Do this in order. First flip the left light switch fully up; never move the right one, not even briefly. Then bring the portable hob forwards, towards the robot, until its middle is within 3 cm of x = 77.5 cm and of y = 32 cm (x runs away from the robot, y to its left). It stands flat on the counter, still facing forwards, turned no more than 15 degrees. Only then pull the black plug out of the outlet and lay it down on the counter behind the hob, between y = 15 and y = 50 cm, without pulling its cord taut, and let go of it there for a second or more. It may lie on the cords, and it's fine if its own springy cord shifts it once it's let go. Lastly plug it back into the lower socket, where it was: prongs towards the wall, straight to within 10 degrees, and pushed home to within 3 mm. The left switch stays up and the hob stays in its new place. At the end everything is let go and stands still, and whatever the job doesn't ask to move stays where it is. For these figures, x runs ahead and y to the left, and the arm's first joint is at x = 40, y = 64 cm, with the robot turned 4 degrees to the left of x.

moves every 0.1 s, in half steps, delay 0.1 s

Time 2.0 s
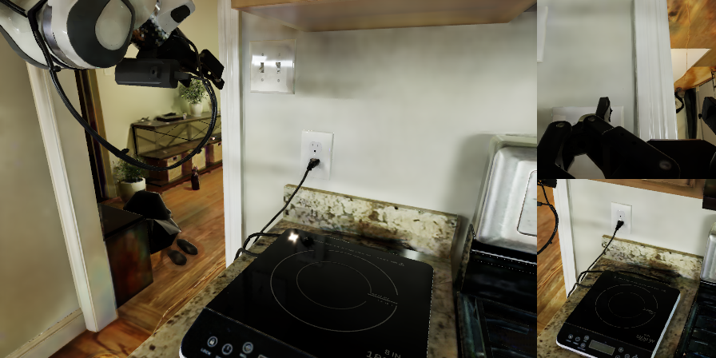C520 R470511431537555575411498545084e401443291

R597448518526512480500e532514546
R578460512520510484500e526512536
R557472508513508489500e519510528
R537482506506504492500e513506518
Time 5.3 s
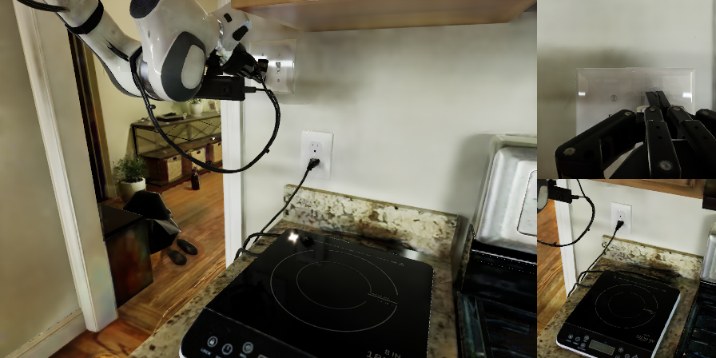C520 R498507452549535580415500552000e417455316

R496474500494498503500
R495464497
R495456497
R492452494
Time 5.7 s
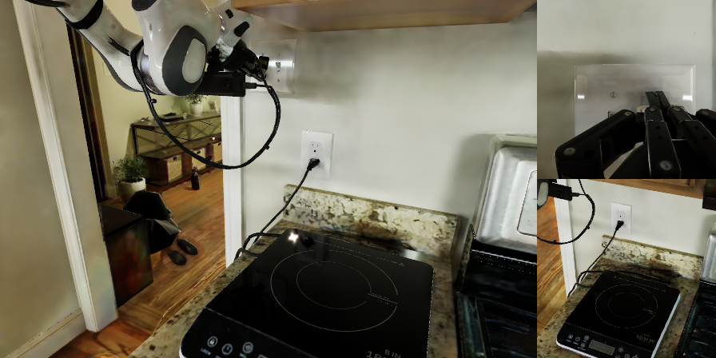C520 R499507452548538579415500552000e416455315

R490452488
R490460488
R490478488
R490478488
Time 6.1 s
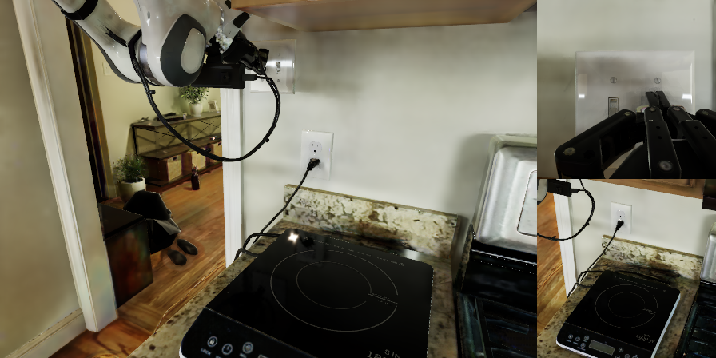C520 R498503452548537579415500552000e416454314

R490478490
R490478490
R490478490
R490478490
R491480491
R491480491
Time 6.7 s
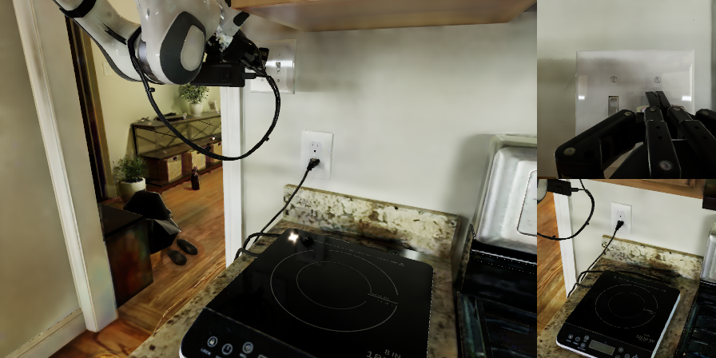C520 R498503451548539579415500552000e415453313

R494482494
R496486500
R498488504
R500490504
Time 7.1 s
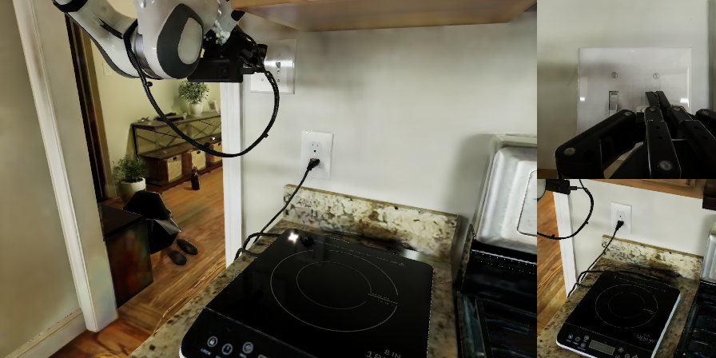C520 R497501450548540579414501551000e414452311

R501492507
R501492507
R501494507
R501494507
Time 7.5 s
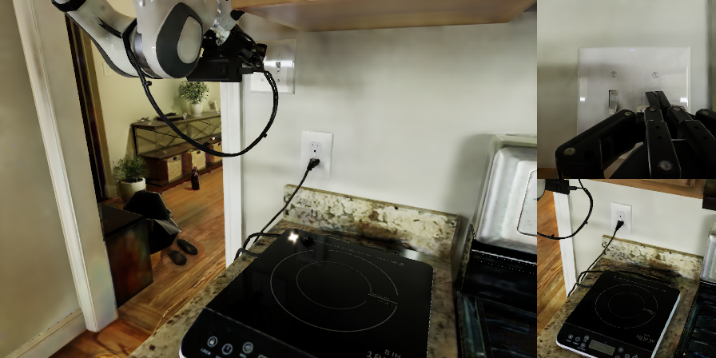C520 R497501450548539579414500552000e414452311

R502494508
R501494507
R502494508
R502494508
R490502481
R476510456
R471514444
R469562431490500506519
R470616420479502514519
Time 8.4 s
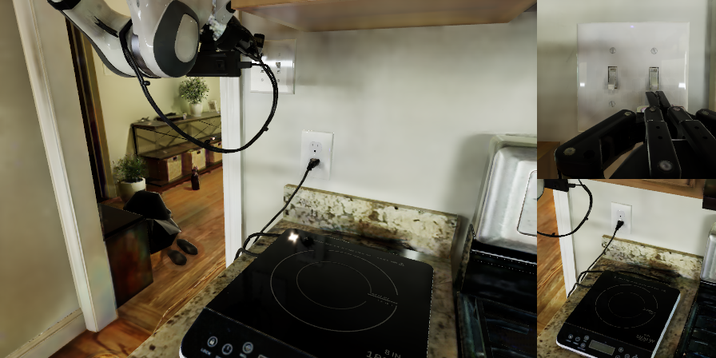C520 R496494448549532581414500552001e413451310

R476624430477502513517
R480636428476502515509
R483642425474502515522
R486626433476502515521
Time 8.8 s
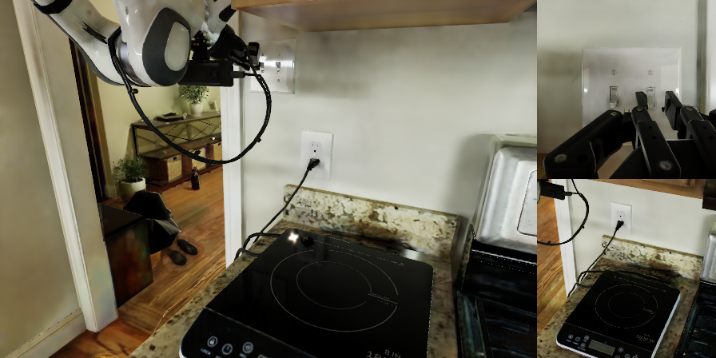C520 R493502444548535580414500552020e412449307

R488632430475502514519
R485638426474504515511
R485628431475502514500
R485634426474504515520
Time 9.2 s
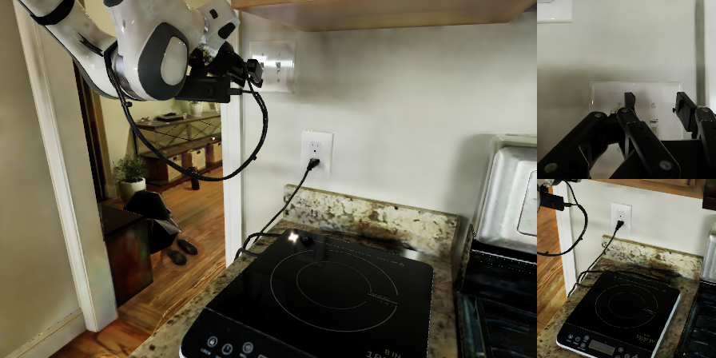C520 R492511440548541578415500552040e412449307

R488640421474504515520
R488624428476504515518
R490630425474504515510
R490612434477502513500
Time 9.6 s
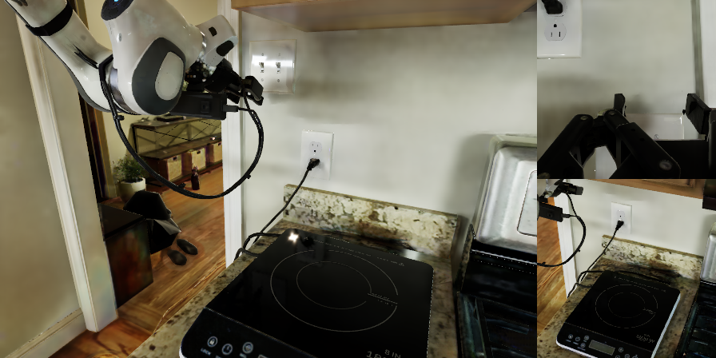C520 R492521435547546575415500553060e412449307

R497622426476502515521
R503634418473502517521
R502622424475504516519
R502626424474504515510
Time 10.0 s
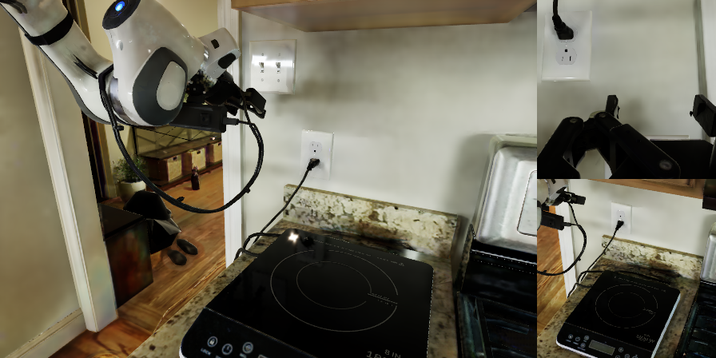C520 R493528430546551573416500554075e414449306

R507626420473506517505
R516632411472508519500
R511618420474508518500
R514614419474508518500
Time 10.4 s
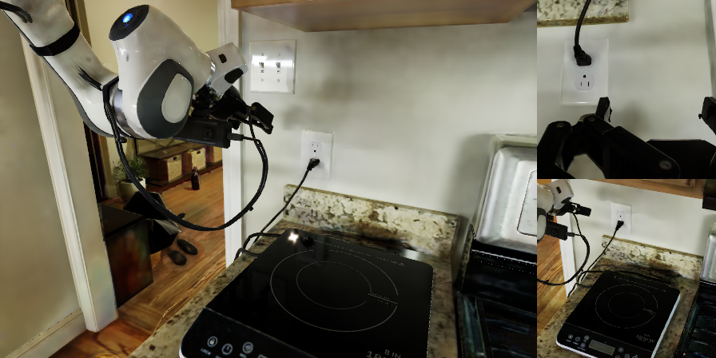C520 R497536424546555569417500556084e416450306

R518610415474508518500
R529612407474510520500
R541614397474512520500
R526602412476510519500
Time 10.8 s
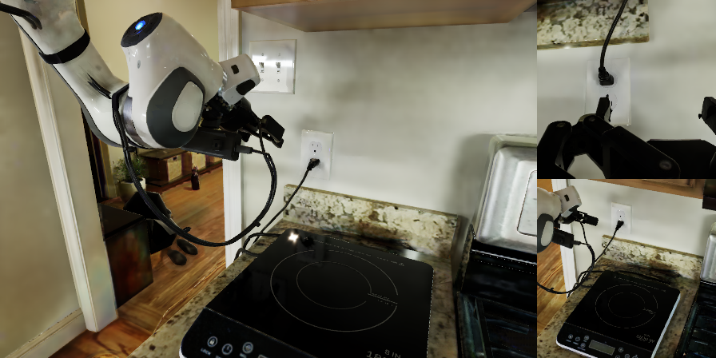C520 R503542418547560565419500559084e419451306

R526600414476510519500
R527598415477510522500
R537600409475510521500
R530590418478510520500
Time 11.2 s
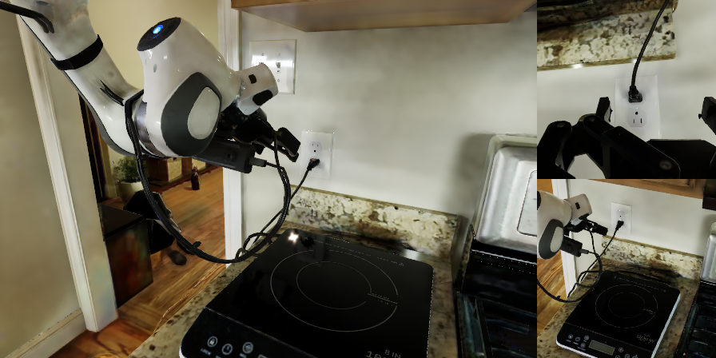C520 R510548409548564560422499563084e422451304

R537590418478510520500
R536592420478510520500
R543596414477512522500
R531588426479510518500
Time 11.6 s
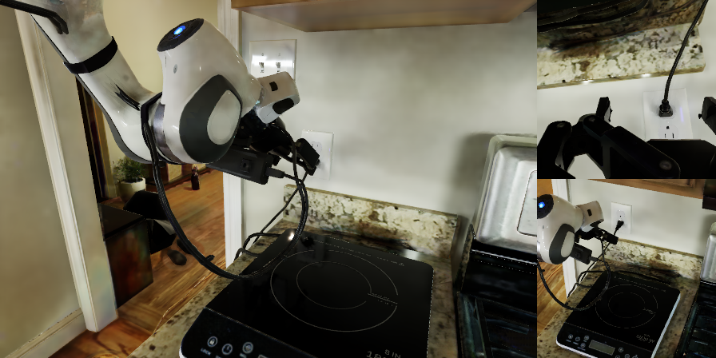C520 R519552401549568555425499567084e427452301

R532590427480510521500
R531592426480510521500
R536592420479510523500
R528586426481508519500
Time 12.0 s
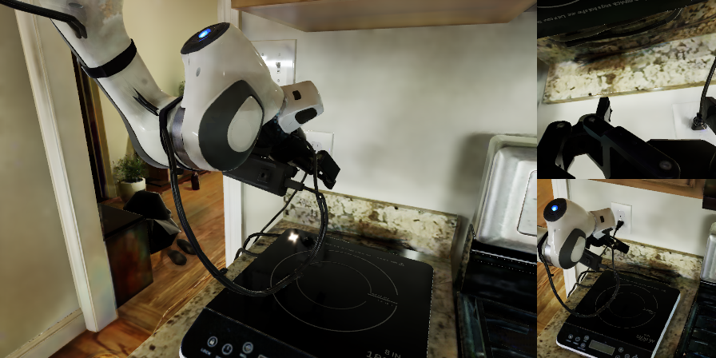C520 R528556393549572550429499571084e431453299

R522584433481506519500
R513582441481504519500
R507580445481502519500
R502576449482502517500
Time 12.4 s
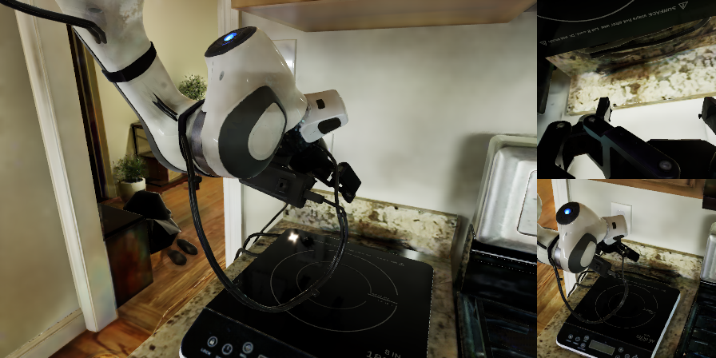C520 R535560387549574546433499574084e435455297

R499572452483500516500
R492570455483500516500
R490570456483498516500
R487570457483498516500
